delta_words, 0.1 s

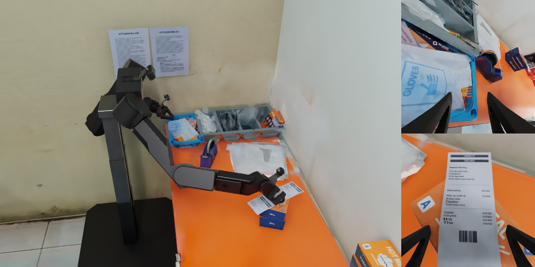R 333 1121 1160, 55 76 34, 52 1 -85, 99. L -169 1107 1788, 86 42 -29, 10 -69 -72, 44. Camera 1262, 0 56 83, 100 0 0

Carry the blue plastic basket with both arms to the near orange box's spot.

R left 3 up 12 away 2 tipaway 0 open 1 L right 0 tipaway 0 open 2
